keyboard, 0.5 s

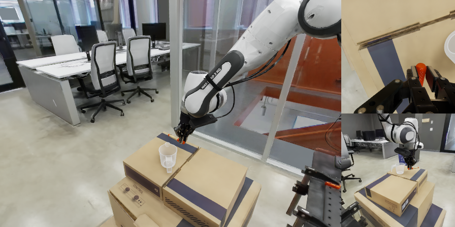R 50 524 714, -17 99 3, -81 -12 -57, 16. Camera 613, -1 47 88, 100 2 0

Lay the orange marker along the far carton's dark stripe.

> d10 f29 w26 i6 q8 j2 x16
